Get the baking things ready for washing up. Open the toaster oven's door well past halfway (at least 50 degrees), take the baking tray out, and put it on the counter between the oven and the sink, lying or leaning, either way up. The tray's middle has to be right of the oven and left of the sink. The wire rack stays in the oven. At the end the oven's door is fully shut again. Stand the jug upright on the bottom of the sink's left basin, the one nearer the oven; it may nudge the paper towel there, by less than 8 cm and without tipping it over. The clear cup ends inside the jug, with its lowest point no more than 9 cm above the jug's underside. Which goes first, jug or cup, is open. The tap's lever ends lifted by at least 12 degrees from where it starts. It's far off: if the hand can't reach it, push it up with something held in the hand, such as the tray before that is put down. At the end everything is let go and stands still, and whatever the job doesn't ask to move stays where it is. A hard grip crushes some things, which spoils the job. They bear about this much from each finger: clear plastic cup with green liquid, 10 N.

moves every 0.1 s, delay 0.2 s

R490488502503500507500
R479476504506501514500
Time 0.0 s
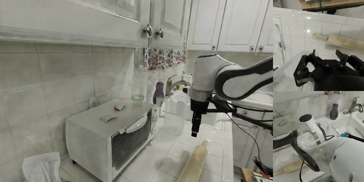C517 R571592393505599510459511410088e662482326

R472464504508501520500
R470457502509502523500
R471455499509502524500
R472456497509502525500
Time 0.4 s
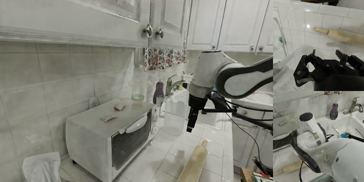C517 R564586396493598516458512410088e664483325

R472458497509502525500
R472460497508502525500
R470462498508502525500
R468463499508502524500
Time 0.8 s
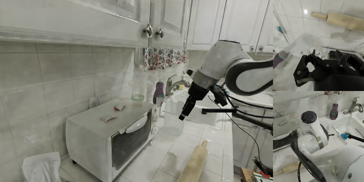C517 R553572398470592526454510412088e671484322

R463465501508502524500
R459467503508502524500
R457473506507502522500
R458481509506502519500
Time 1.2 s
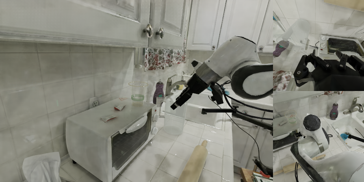C517 R542560399448578535452507413088e673484320

R461487512505502516500
R472493512503502510500
R475494512503502508500
R476492512503502507500
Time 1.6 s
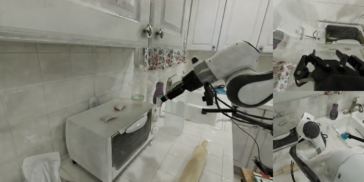C517 R531553400434564540450503413088e667483322

R477491511503502507500
R479492511503502507500
R481494510502501506500
R484495509502501505500
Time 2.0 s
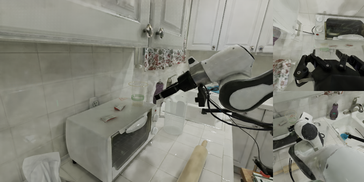C517 R524551402430557542449501414088e661482323

R486496508502501504500
R487495508502501503500
R487495507501501503500
R488495507501501503500
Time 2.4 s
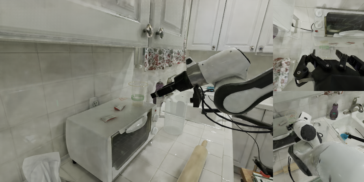C517 R521550403427553544449501414088e656482324

R491496506
R494498505
R496499505
R497498504
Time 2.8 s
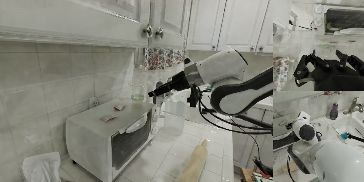C517 R518549404426551544449501414088e653482324

R498498504
R498499502
hold
hold
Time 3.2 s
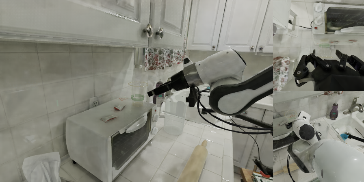C517 R517549405426551545448500415088e652482325

hold
hold
hold
R488506505499499499500
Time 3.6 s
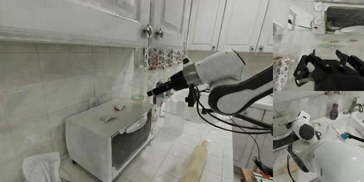C517 R517549405426550545448500415088e652482325

R475513509499499498500
R473514510498499497500
R469519514498499498500
R468520517
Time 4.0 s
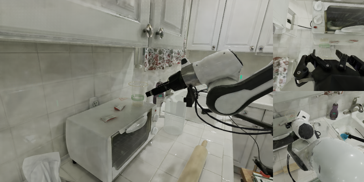C517 R514550405426551544449500414088e649482327

R468521519
R468520520
R475515515
R483510508
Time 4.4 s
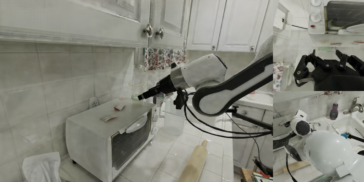C517 R506556410427553543448498414088e640484332

R489505502502498498500
R494502498502498498491
R498501498502499498491
R500502498502499498493
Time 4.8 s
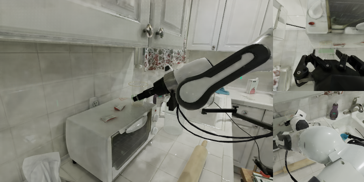C517 R501559413426552543448497414087e635485338

R500502498
R499502498
hold
hold
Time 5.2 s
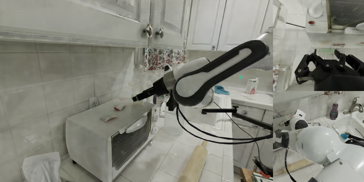C517 R501559412427553543449500414079e634486338

hold
hold
hold
R501489499
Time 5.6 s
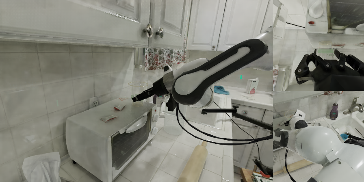C517 R501559413427553543449500414079e634486338

R503479498
R504469497
R507464495
R509472495
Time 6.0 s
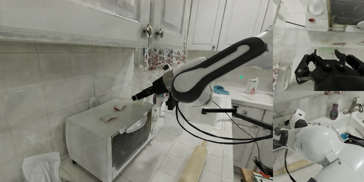C517 R500556413426552544449500414079e634486337

R510484496499501497500
R511497497498502497500
R511505496498502497500
R511507495498502497500
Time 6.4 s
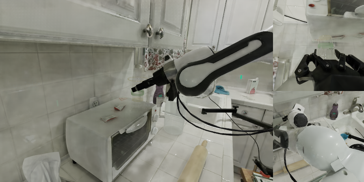C517 R500547413425551543451500413079e637484334

R510506495498502498500
R510504496
R508501498
R505499498
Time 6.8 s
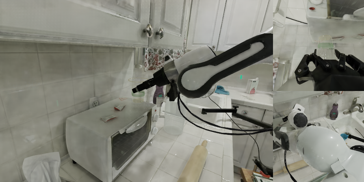C517 R501548412426552542450500413079e638484333

R502498499
hold
hold
R498500502
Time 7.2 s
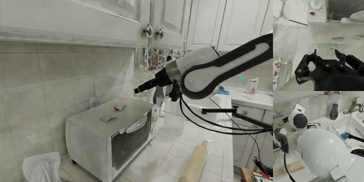C517 R503548411427553543449500414079e639484331

R498501502
R498501501
R498501501
R498501501
R498501501
R498501501
R498500501
R497499501
R497499500
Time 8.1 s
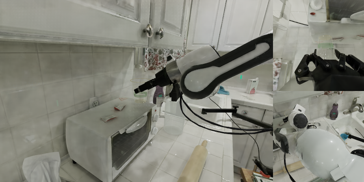C517 R503549412427553543449500414079e639484331

R497498500
R497498500
R497498500
R498498499
R498499500
hold
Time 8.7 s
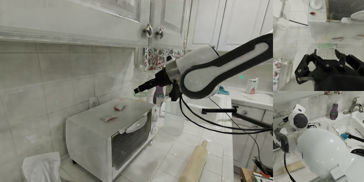C517 R503548412427553543449499414079e639484331

hold
R515499505500501499500
R529497510500503499500
R536497510500504499500
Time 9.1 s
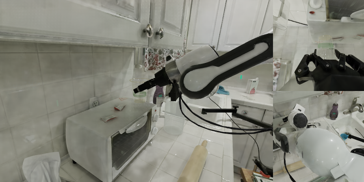C517 R502548412427553543449499414079e639484331

R545497509500504498500
R552496506499505498500
R551497504499504497500
R554498504498505497500
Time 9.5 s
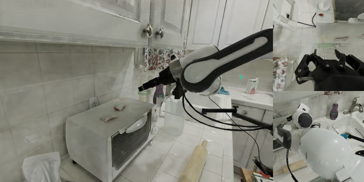C517 R509547418428553546446500416079e642483330

R555499506498505497500
R554501506498506497500
R554502508498506497500
R554503510497507497500
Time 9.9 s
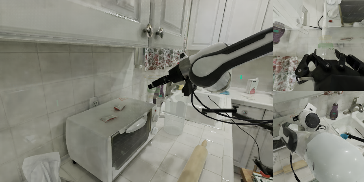C517 R522546423432554549441500419079e648483326

R554504512497508497500
R555504515497508497500
R555505516497509498500
R552505515497509498500
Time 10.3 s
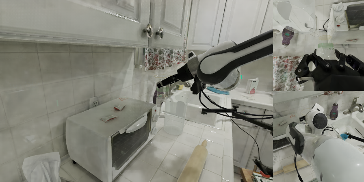C517 R534545428436556553436500423079e652482321

R541505509497507498500
R535504506498506498500
R531504504498505498500
R529504503498505498500
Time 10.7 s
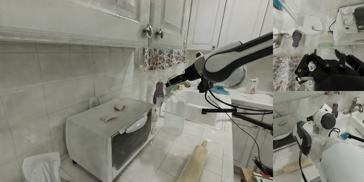C517 R546546435441557557430500428079e655483318

R527504502497505498500
R525504501497504499500
R522503500498504499500
R520503499498504499500
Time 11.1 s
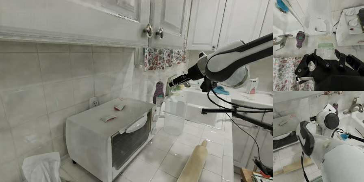C517 R552546438444558559428501431079e655483317

R519504498498503499500
R519504498498503499500
R518503498498503499500
R516503496498503499500
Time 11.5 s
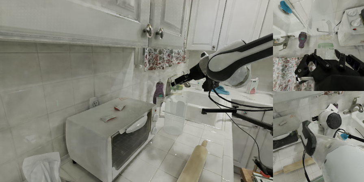C517 R555546440445559560426501432079e656483316

R514503495498502499500
R512503494
R510503493
R510503493
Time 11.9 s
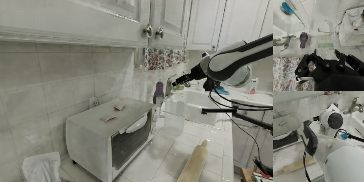C517 R556546441446559560426501433079e656483316

R510503494
R509502494
R507501495
R503500497
